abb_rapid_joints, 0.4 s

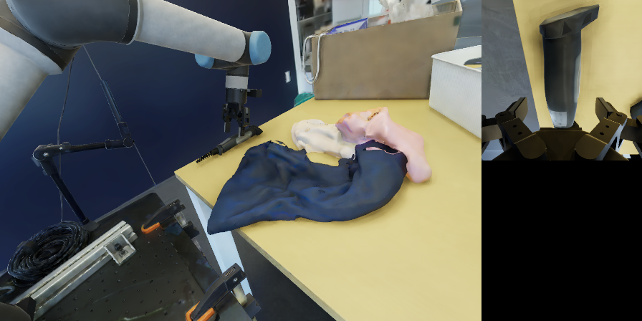R joints -164 -34 56 -92 -85 13, 655 344 36, -35 -2 -94, 3 -100 0, 85. Camera 303 -361 362, 39 78 -49, 81 -54 -23
MoveAbsJ [-164.3,-33.6,56.2,-92.3,-85.3,12.9], vmax, fine, tool0;
g_MoveTo 84.9;

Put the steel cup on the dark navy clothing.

MoveAbsJ [-167.6,-42.3,56.3,-80.7,-86.0,9.1], vmax, fine, tool0;
g_MoveTo 85.0;
